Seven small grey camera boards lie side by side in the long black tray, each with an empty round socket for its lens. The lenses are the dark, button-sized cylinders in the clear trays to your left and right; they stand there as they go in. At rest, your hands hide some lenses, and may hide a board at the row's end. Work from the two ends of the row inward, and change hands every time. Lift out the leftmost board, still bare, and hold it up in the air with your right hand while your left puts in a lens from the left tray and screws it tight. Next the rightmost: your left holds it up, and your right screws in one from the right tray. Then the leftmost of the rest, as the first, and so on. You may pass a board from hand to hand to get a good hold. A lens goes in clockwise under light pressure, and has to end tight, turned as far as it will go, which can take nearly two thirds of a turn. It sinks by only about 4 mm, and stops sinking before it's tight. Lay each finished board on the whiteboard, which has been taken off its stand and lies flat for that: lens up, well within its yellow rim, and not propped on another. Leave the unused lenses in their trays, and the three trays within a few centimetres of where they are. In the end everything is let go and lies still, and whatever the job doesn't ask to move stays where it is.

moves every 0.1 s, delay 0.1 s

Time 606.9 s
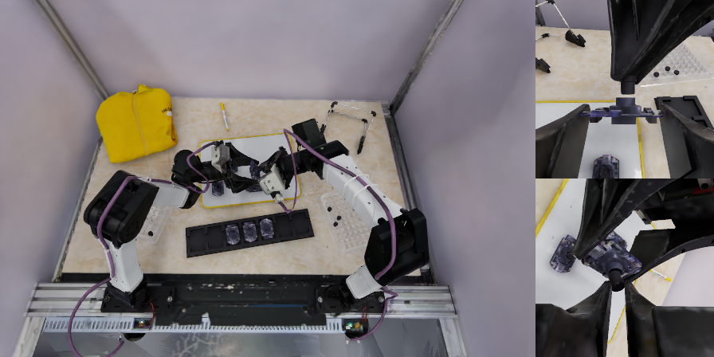C562 R499687357420559505453431555014 L498692358599490508508496400064

R496506501
R497504501
R498504500
R498504500
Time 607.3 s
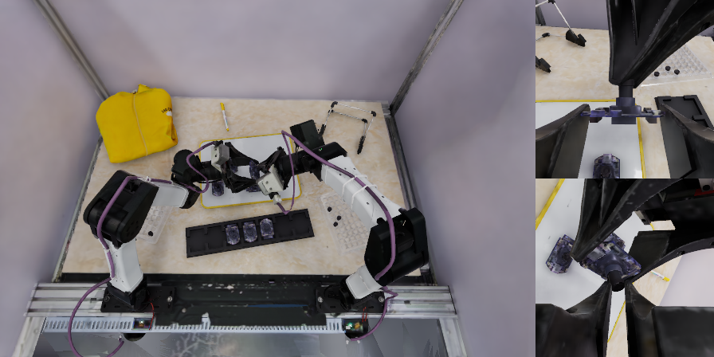C562 R498687358420559506453431555014 L497692358599490508508496400064

R498504499
R498504499 L501498499
R498503499 L501498499
R499503499 L501498499
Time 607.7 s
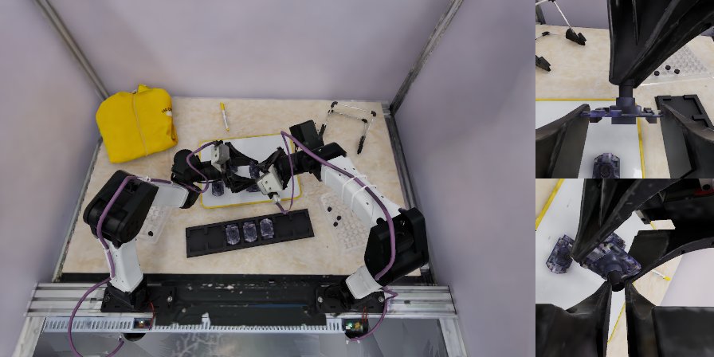C562 R498688358420559507454431555014 L497692358599490509508496400064

R499502499 L501498499
R499502499 L500498500
R499502499 L500498500
R499503499 L500498500
R499502499 L500498500
R499502499 L500498500
R499502499 L500498500
R499502499 L500498500
R500502499 L500498500
R500502499494504500490 L500498500
R499502499490508499490 L501498500
R499501499481516498490 L501498500
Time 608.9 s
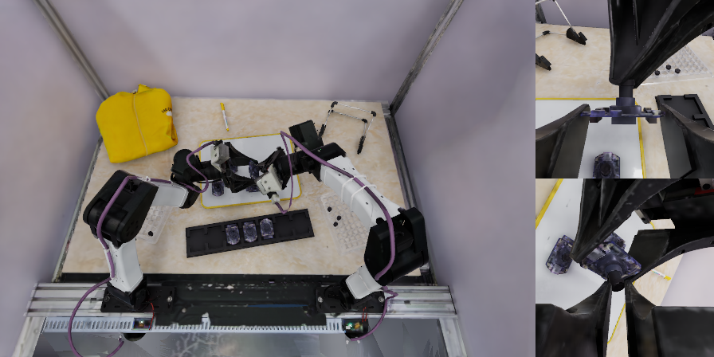C562 R498688358420559507455431557014 L497693359599490509508495400064

R498501500474522497490 L501497500
R498501500464530496490 L501497500
R498502499457536495490 L501497499
R498502499450542494490 L502497498
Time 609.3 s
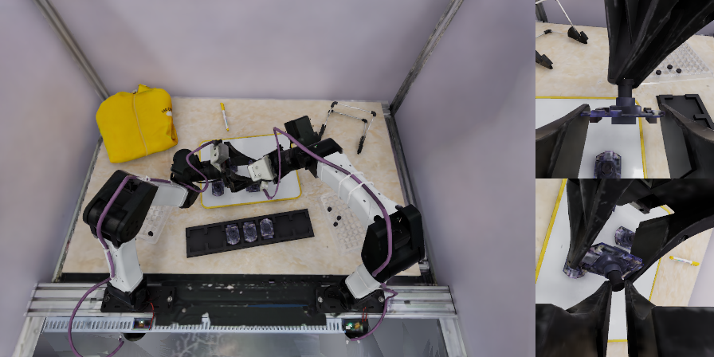C562 R497688359423563510468448579014 L497693359599490510509495401064

R498501499446547494490 L502498497
R499502498444550494490 L502498497
R499502497443551494490 L502498496
R499503497442552493490 L502498496
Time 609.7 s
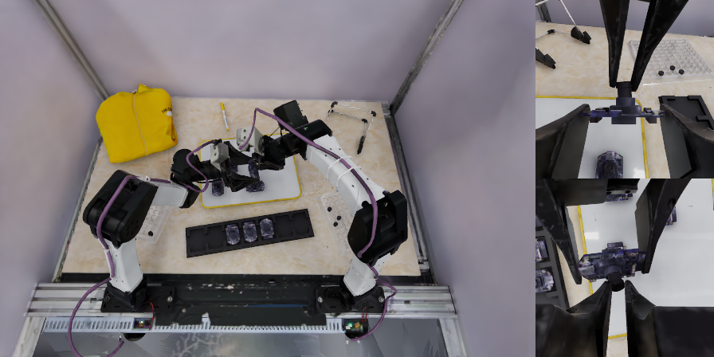C562 R497688361431572508507495600014 L497693360599490511511495401064

R499503497441552494490 L502498496
R499504497441552495490 L502498496
R499504496442552495490 L502498496
R499504496441552495490 L502497497
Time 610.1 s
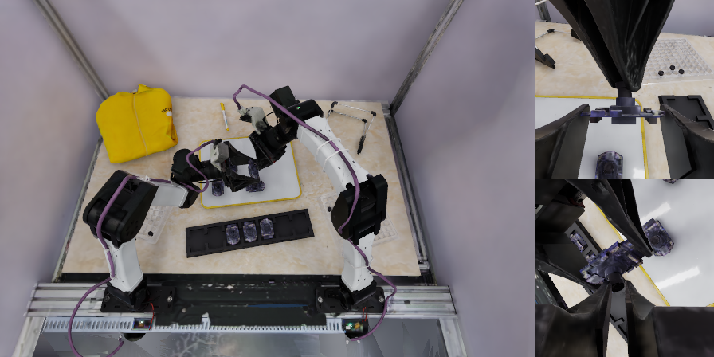C562 R497689362439579500554542573014 L496693360599490511511495401064

R499503496442552495490 L502497497
R500503496442552495490 L501497497
R500502498443552494490 L501497498
R500501500443552494490 L500497500
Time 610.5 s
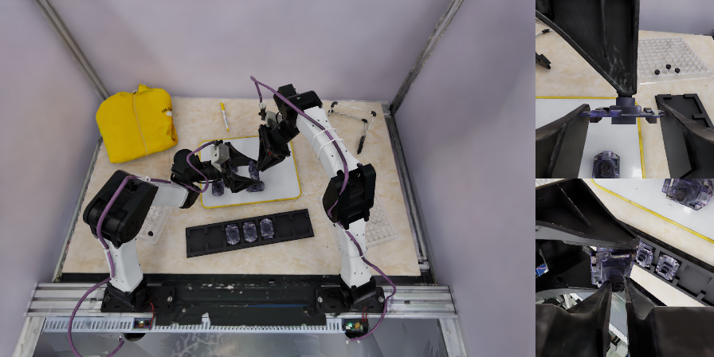C562 R498691360440579486579561507014 L497693358599491509508494400064

R499501501443553494490 L499497502
R499501502443553494490 L499497503
R499501501443553494490 L499497503
R499499502445552492490 L499496504503498499490
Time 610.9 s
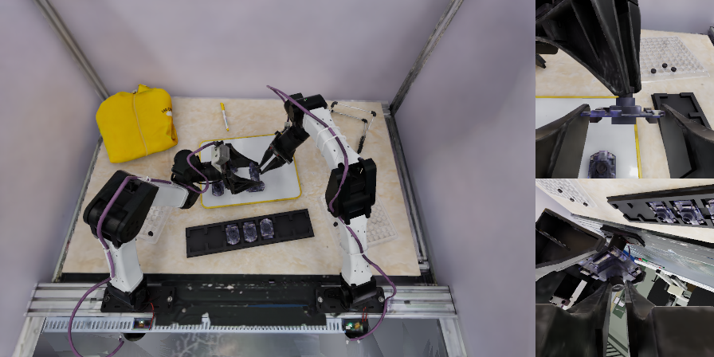C562 R499692358434570474567540438014 L497694357599491507507493400064

R499497504448552491490 L499494506504497499490
R499497504452548490490 L499493507504496499490
R499497505453546490490 L499493507503496499490
R499497505460539491490 L499494507503496499490
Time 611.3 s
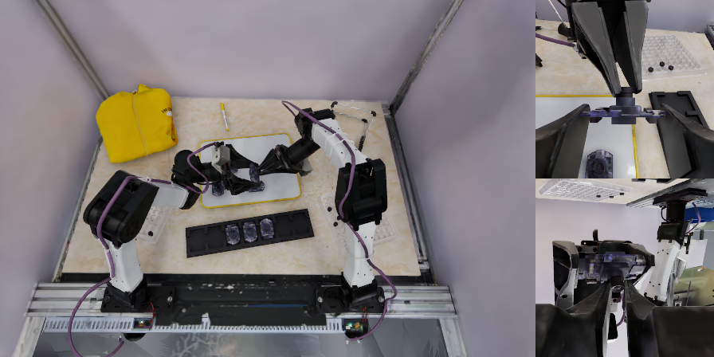C562 R499692357425560473530495405014 L497694357599492506506493400064

R499497505465533492490 L499494507503497499490
R499498505476523494490 L499495505503497499490
R499499504485514495490 L499496504503498499490
R500501502491508496490 L500497502
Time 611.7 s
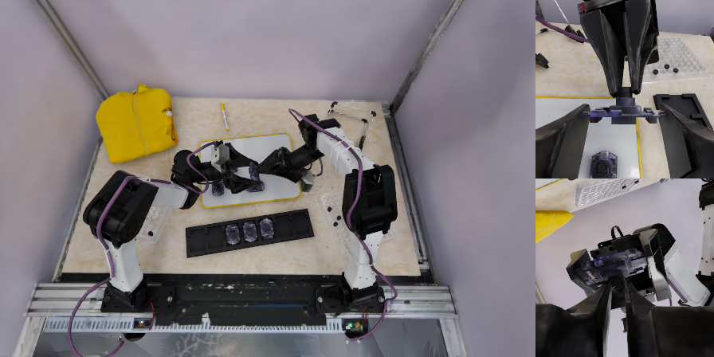C562 R498691358420556478502466406013 L497693358599491509509494401064

R501502500494505496490 L500498500
R501502499496503496490 L501498498
R502503498497503496490 L501499498
R502503497497502496490 L501499497
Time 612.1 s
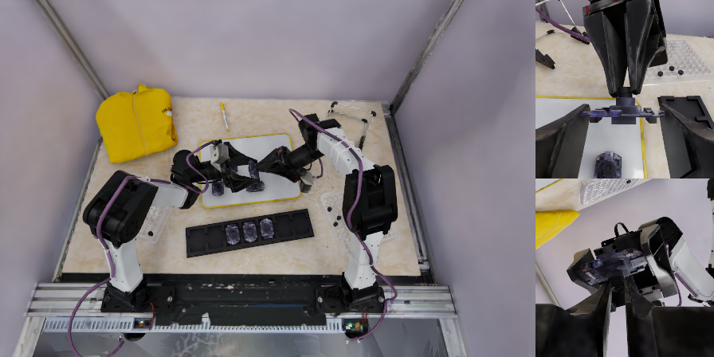C562 R498691359419554479499462407013 L497693359599490511511495401064

R502503497497502496490 L501499497
R502503497497502495490 L502499497
R502503497498502495490 L501499497
R502503497498502495490 L501499497
R502503497498502495490 L501499497
R502503497498502495490 L502499496
R502503497498502495490 L502499496501503501524
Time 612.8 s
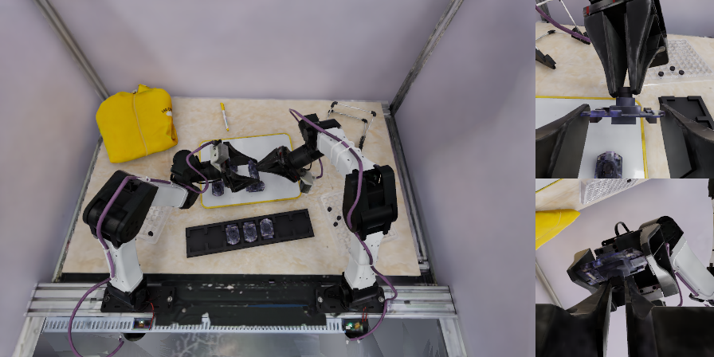C562 R498691359419554479499462407013 L497693359599490512511495401064

R502503497498502495490 L502499496501503501524
R503503497498502495490 L502499496501503501522
R504501497499501496490 L499508499496501502500
R507496502 L495529502488500506500
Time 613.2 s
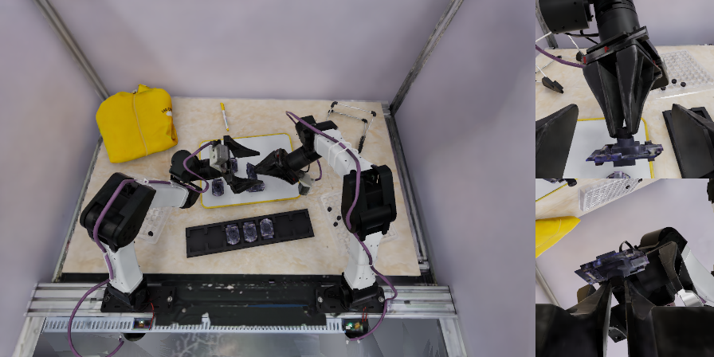C562 R496693357420556477498460409013 L499683358598483508509508401087

R507494503 L496538502484501508500
R506493502 L496538502484501508500
R504492502 L496536502485501507500
R503492502 L497530500487500506500
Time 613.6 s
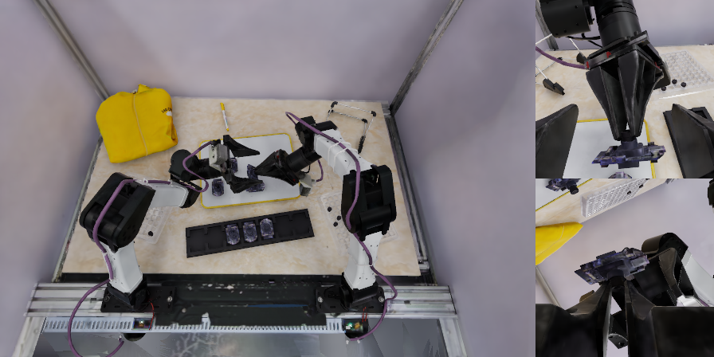C562 R497694357422558477496458409013 L498685358599485508509507401087

R503491501503500502490 L495520498490500504500
R502491501503499502490 L492511496494501502500
R504491501504498502490 L484506496496500501500
R505491502504497502490 L478502496
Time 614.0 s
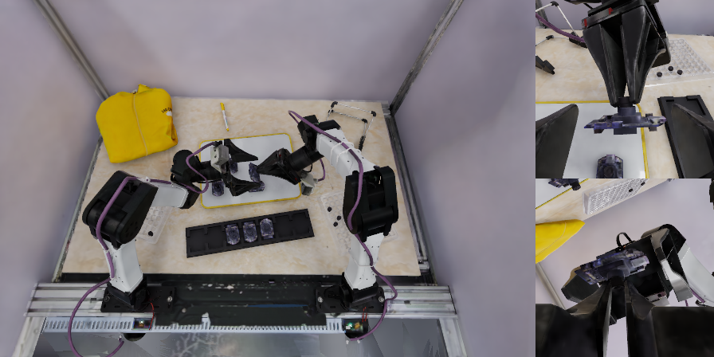C562 R498692357421558478495459409013 L497692358599490509509498400087

R506489503506496503490 L474501494
R506487504508495503490 L474495492501500499500
R507493504510490501490 L478493488498495502500
R507499504511486499490 L482492483495490505500
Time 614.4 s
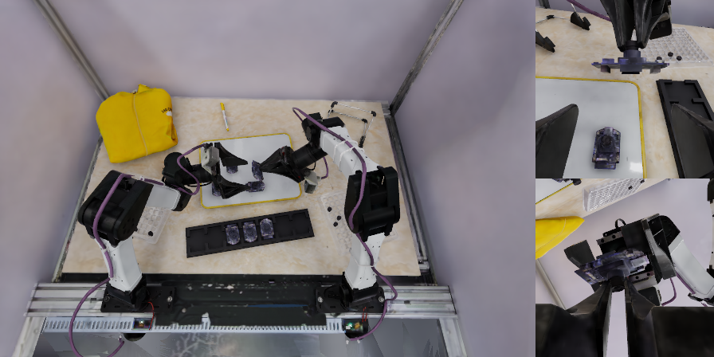C562 R501689358421558479496461408013 L488698358599493512512491401087

R510512507516475493490 L489493478488482510500
R513529507519466488490 L494498479483475514500
R517543507525457482490 L496512478475467519460
R521549503530451478490 L495526476468462524460
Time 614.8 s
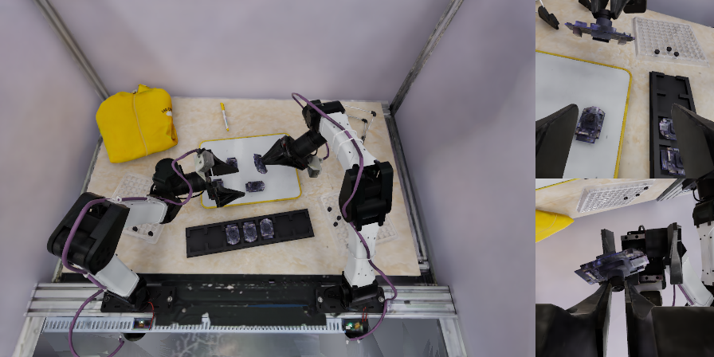C562 R503688363429567476513479403013 L485694350596503526527481405081

R525549501535445475490 L488539476461455528461
R524549501537440472490 L481546476457450531487
R523549501534436470490 L476548475455448532492
R524551503530436468490 L474540477457446533500
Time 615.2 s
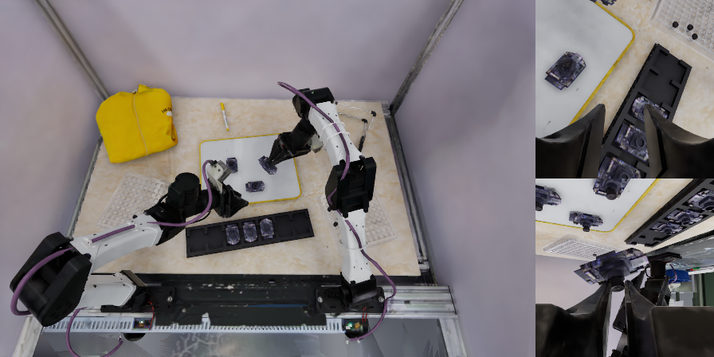C562 R508698368458588479553505415013 L487702339578540548562464430036

R525552504522441469490 L472532478461447531500
R526552505516447470490 L471532477464449530500
R522549507510460477490 L470535476468454527500
R518547508507470483490 L471532475472459525500
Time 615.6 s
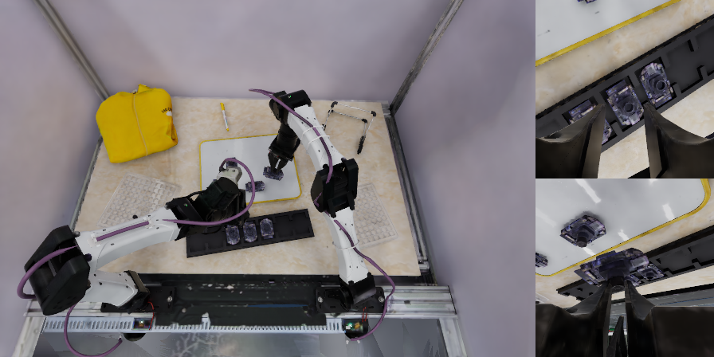C562 R512709367491599487589502454013 L485711331538578550592469477036

R513547507502481488490 L476522480480468519500
R508545506499487491490 L483513485487476513500
R503538507499490494490 L489504492494484508500
R501539505497492494490 L494499497499491504500
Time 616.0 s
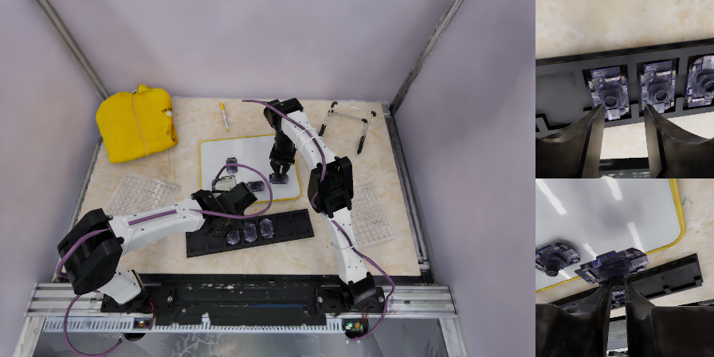C562 R516718367503599488594493468013 L479721325508593536599487510036

R500534503497493495490 L499495502502495502500
R500529503498494496490 L502493504504497501500
R499520504500494497490 L502493504504498501500
R499515505501494498490 L502493504504499501500
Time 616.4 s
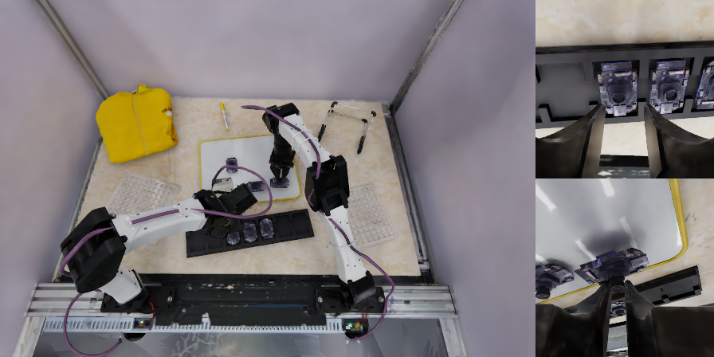C562 R517724367506599484595489469013 L477722324504594533598490516036

R499515504501494498490 L502493505504499501500
R499515504501494498490 L502494504503499500500
R499515504501494498490 L502495504
R499514503500494497490 L501497502
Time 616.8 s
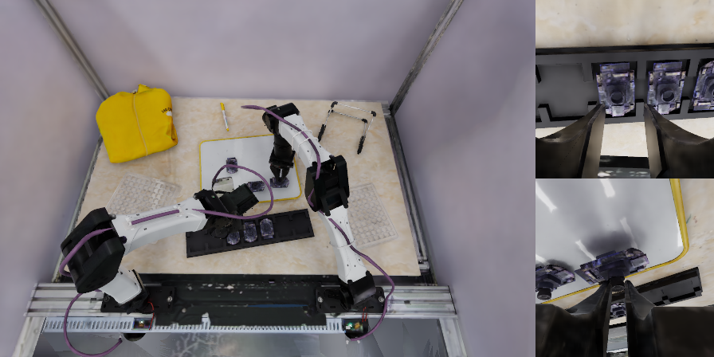C562 R517724367506599485595490470013 L478721325504593536598490516036

R499514502500495497490 L500498501
R499512501499496498490
R499505501
hold
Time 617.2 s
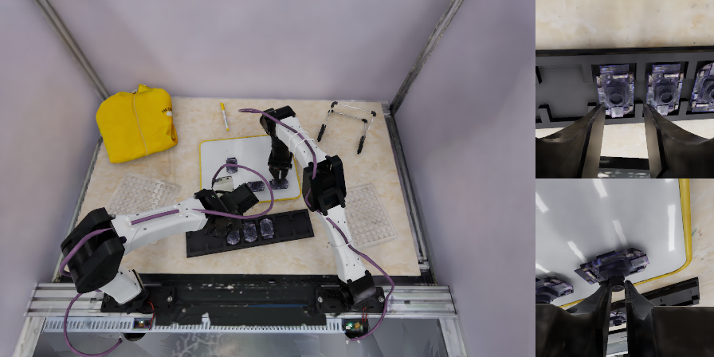C562 R517727367509598485596487474013 L478720325503593536598490517036

hold
hold
hold
hold
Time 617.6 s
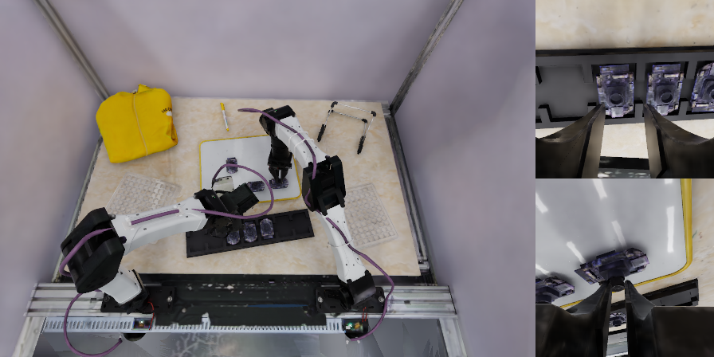C562 R516727368509599485596488475013 L478720325503593536598490517036

L500502499500500501500
L500505498
L499511497498499503500
L498516496497499505500
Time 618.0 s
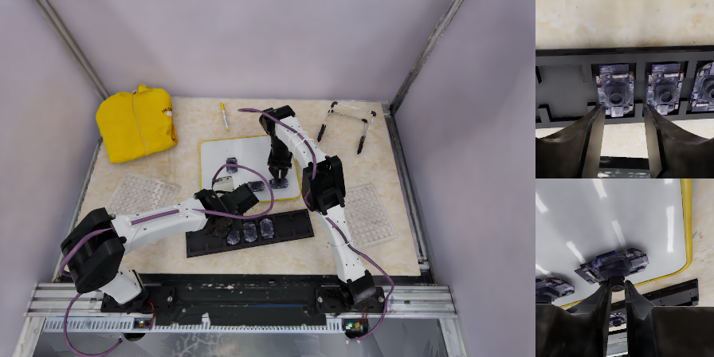C562 R516727368509598485596488475013 L478720325503593536598490516036

L496522496496498506500
L495524495495498507500
L496520496496498506500
L497516497497498505500
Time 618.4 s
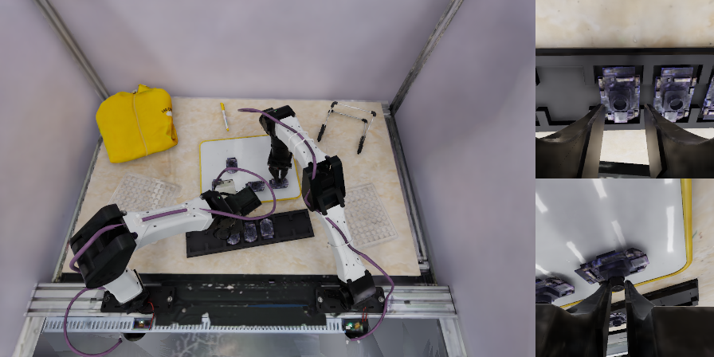C562 R516727368509598485596488475013 L477725324498594533598495518036

L498510498498499503500
L499506499
L499504499
L499504499
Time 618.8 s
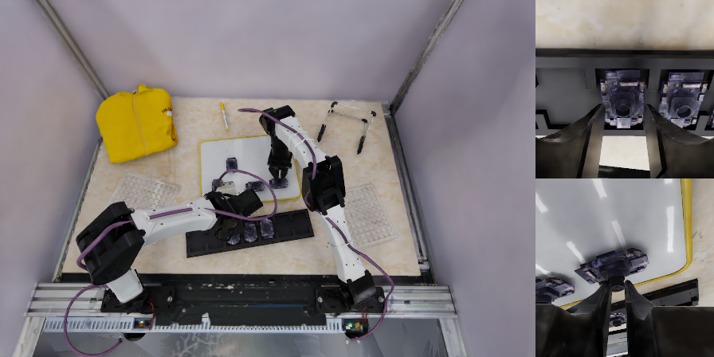C562 R516727368509598485596488475013 L477728323496595531598498519036

L499504499
L499504499
L499503499
hold
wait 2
